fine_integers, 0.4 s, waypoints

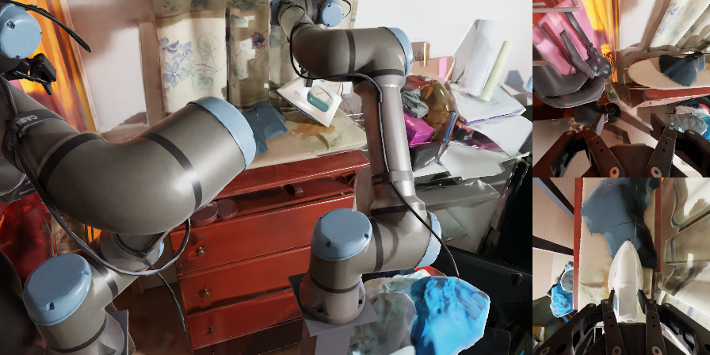R 769 -456 177, -2 16 -99, 100 10 -1, 48. L 376 322 409, 46 -3 -89, -2 -100 3, 87. Camera -558 28 817, 77 -20 -61, -25 -97 0
76938,-45642,17658,-20241,-22349,-1551,4791,37596,32158,40874,30209,-211,7437,8698

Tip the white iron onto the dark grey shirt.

76727,-41693,16484,-21158,-23289,124,862,37596,32159,40873,30209,-210,7436,8760
